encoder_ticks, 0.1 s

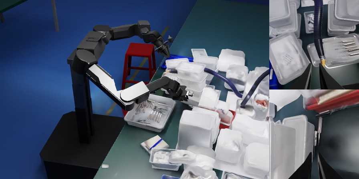R joints -67 26 63 -74 -111 -52 31, 752 -124 82, 56 35 -75, -25 -79 -56, 11. L joints 81 -45 -74 119 72 56 -69, 598 164 226, 64 -19 -75, -28 -96 0, 15. Torso joints 140. Base. Camera 733 -1752 1248, -16 81 -56, 98 19 0
1283,2340,2768,1206,782,1455,2397,11,2975,1538,1203,3407,2870,2681,1263,15,140,0,0,2048

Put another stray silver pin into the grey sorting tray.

1281,2332,2771,1228,786,1468,2398,12,2975,1538,1203,3407,2870,2681,1263,15,140,0,0,2048
